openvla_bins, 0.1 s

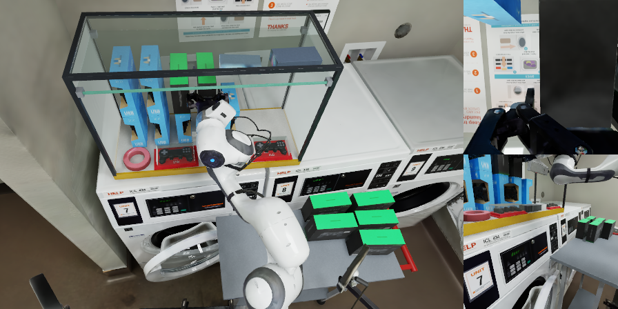R -89 -235 1038, -10 -73 68, -99 3 -12, 77. Camera 1028, 7 -58 -81

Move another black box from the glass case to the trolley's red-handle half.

128 128 129 128 128 128 222
